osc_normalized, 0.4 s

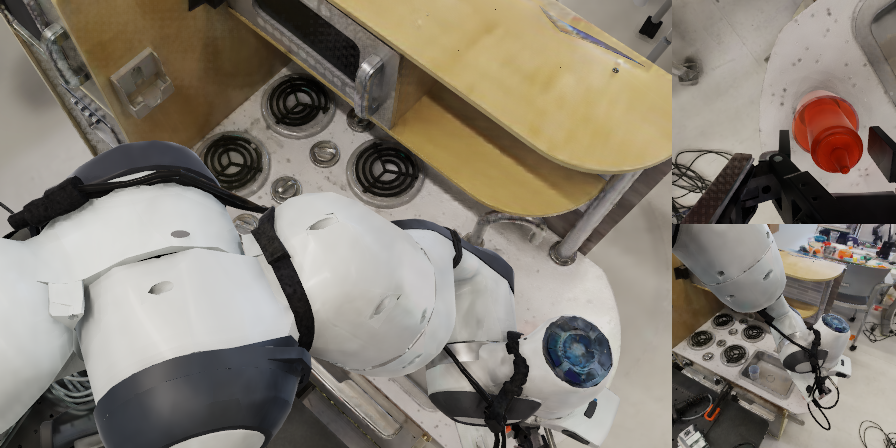R 542 -338 76, 0 -1 -100, 52 86 -1, 60. Camera 267 -284 1062, 29 29 -91, 71 -71 0

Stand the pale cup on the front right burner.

[0.000, 0.000, 0.003, 0.000, 0.000, 0.000, -0.38]
